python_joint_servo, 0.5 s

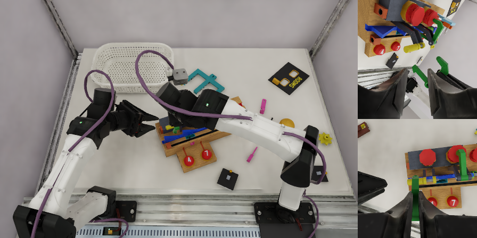R joints 64 104 109 -58 29 42, 247 71 246, 65 27 -71, 26 -96 -12, 10. L joints -13 57 53 -42 26 -75, 239 145 217, 51 -57 -64, 55 -36 75, 31. Camera -182 46 958, 50 1 -86, 1 -100 -1
right.servo_j([1.119, 1.819, 1.903, -1.012, 0.498, 0.739])
right.gripper.move(0.010)
left.servo_j([-0.226, 1.000, 0.933, -0.734, 0.448, -1.308])
left.gripper.move(0.031)

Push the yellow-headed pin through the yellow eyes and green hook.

right.servo_j([1.000, 2.000, 2.125, -1.191, 0.330, 0.553])
right.gripper.move(0.000)
left.servo_j([-0.058, 1.012, 0.515, 0.185, 0.942, -0.944])
